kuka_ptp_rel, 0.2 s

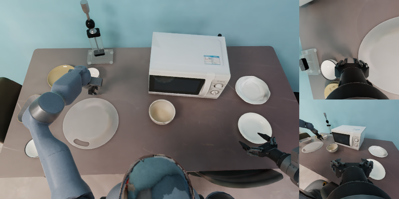R joints -129 51 108 121 51 -35 -51, 294 -454 254, 73 31 -60, 37 -93 -4, 103. L joints 143 62 -67 -50 -40 0 42, 688 324 16, 27 -2 -96, -95 15 -27, 30. Camera 15 19 1121, 48 -3 -87, -2 -100 2

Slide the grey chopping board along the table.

L: PTP_REL {A1 -0.62, A2 -1.02, A3 0.19, A4 -1.97, A5 0.34, A6 0.06, A7 -0.43}
L: GRIP(30.5)
